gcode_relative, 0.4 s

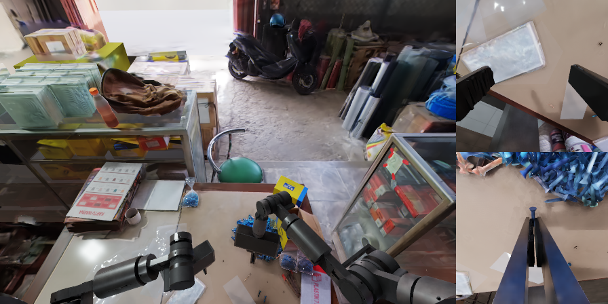R 410 -96 28, -20 6 -98, -29 -96 0, 2. L 316 128 110, 0 0 -100, 57 -82 0, 80. Base. Camera 58 0 965, 73 1 -68, 0 -100 -1

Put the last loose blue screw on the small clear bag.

T1 G91 G1 X-50.7 Y0.7 Z2.2 A-0.1 B0.2 C-4.6 S0.0
T2 G91 G1 X0.0 Y0.0 Z0.0 A0.0 B0.0 C0.0 S80.2
M100 (base) 0.0 0.0 0.1
